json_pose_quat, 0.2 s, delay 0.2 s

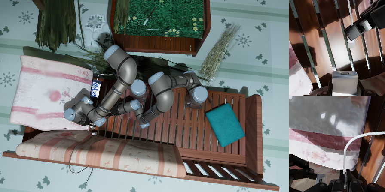R -244 504 110, -35 87 -36, 13 -34 -93, 7. L -320 554 140, -7 -28 -96, -25 -92 29, 38. Camera -464 137 1750, 25 3 -97, 12 -99 0
{"right": {"position": [-0.244, 0.504, 0.110], "rotation": [0.555, -0.810, -0.155, 0.108], "gripper": 0.007}, "left": {"position": [-0.320, 0.554, 0.140], "rotation": [0.146, 0.980, -0.132, -0.018], "gripper": 0.038}}

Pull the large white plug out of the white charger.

{"right": {"position": [-0.244, 0.504, 0.111], "rotation": [0.556, -0.810, -0.155, 0.108], "gripper": 0.000}, "left": {"position": [-0.321, 0.555, 0.148], "rotation": [0.145, 0.980, -0.132, -0.020], "gripper": 0.000}}
